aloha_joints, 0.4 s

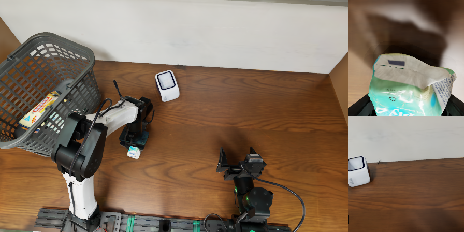R joints 0 1 1 -4 -6 5, 241 -229 185, 99 11 -7, 10 -99 -8, 98. L joints -21 117 76 -65 2 -11, 278 142 29, -26 8 -96, -16 -99 -4, 50. Camera 1 -30 847, 48 2 -88, 7 -100 1
[-0.365, 2.034, 1.329, -1.133, 0.026, -0.196, 0.51, -0.008, 0.025, 0.019, -0.069, -0.112, 0.084, 1.00]

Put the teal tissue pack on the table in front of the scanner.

[-0.369, 2.035, 1.328, -1.131, 0.017, -0.180, 0.97, -0.008, 0.025, 0.019, -0.069, -0.112, 0.084, 1.00]
